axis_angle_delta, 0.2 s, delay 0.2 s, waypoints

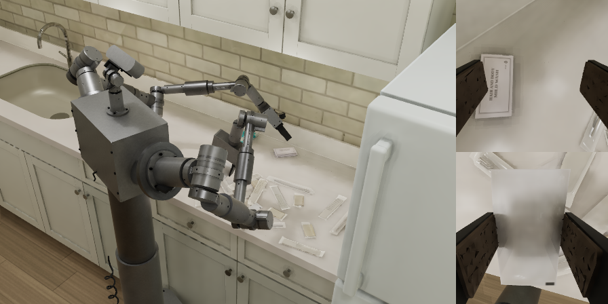R 373 24 107, 1 32 -95, 35 -89 -30, 46. L 710 59 123, 42 -47 -77, -44 -85 28, 71. Camera -553 -1268 1275, 48 67 -56, 81 -59 0

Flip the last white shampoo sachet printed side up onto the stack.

right position: 5.3 -3.5 4.7; rotation: 1.00 -0.03 0.02 17.2; gripper: 4.3
left position: -4.5 -0.1 3.8; rotation: -1.00 0.04 0.01 17.3; gripper: 7.1
